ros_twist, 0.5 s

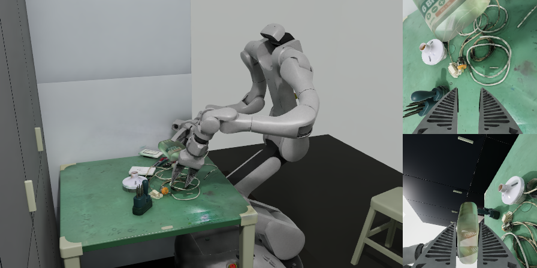R 489 7 187, 71 70 -8, 11 -22 -97, 49. L 520 202 100, 25 -38 -89, -92 19 -35, 48. Camera 955 1693 877, -32 -88 -34, -94 34 0

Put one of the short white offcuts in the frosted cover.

right_twist: {linear: {x: -0.127, y: -0.111, z: -0.041}, angular: {x: 0.79, y: 0.53, z: -0.28}}
right_gripper: {position: 0.039}
left_twist: {linear: {x: -0.050, y: -0.039, z: -0.019}, angular: {x: 0.40, y: -0.06, z: -0.99}}
left_gripper: {position: 0.035}
